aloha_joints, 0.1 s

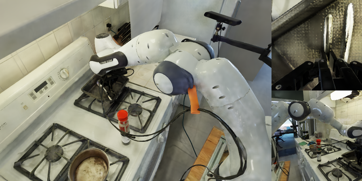R joints -6 49 -4 -75 3 124 12, 738 -114 37, 0 0 -100, 37 93 0, 12. Camera 151 396 783, 43 -56 -71, -79 -61 0
[-0.097, 0.855, -0.077, -1.305, 0.056, 2.170, 0.218, 0.14]

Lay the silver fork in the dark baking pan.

[-0.102, 0.856, -0.073, -1.301, 0.057, 2.158, 0.206, 0.26]
